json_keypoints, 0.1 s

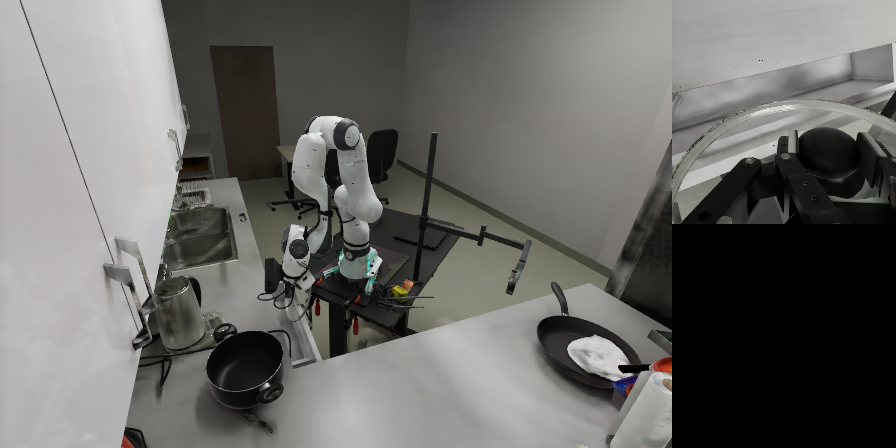R 300 -141 116, -24 -44 -86, -67 -57 48, 46. Camera 1088 642 967, -74 -51 -45, -57 82 0
{"arm": {"points": [328.5, -87.8, 219.6, 321.8, -122.4, 100.2, 277.4, -159.9, 131.9]}}

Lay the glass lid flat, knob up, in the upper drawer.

{"arm": {"points": [333.6, -110.9, 186.0, 322.9, -146.7, 71.3, 305.6, -163.4, 81.0]}}
